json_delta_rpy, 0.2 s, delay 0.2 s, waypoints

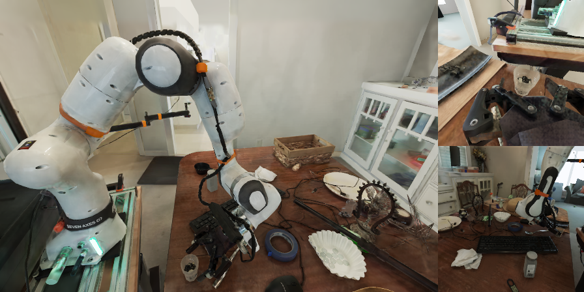R 258 -170 43, -88 -15 -45, -18 98 2, 88. Camera 238 -499 609, 28 85 -45, 95 -32 -1

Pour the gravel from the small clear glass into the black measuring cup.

{"arm": {"position": {"x": -17.3, "y": -1.5, "z": -8.9}, "rotation": {"roll": -0.9, "pitch": -2.1, "yaw": -0.5}, "grip": 0.96}}
